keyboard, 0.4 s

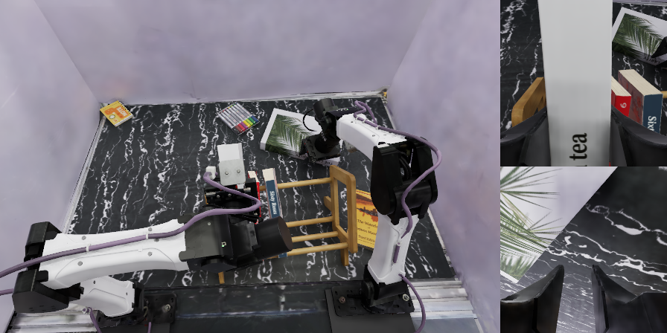R 169 769 549, -7 96 26, 24 27 -93, 26. L -42 549 312, -7 20 98, 99 -7 9, 41. Camera 830, -1 83 56, 100 2 0

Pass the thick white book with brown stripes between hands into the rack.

R> x1 L> f3 s2 x11
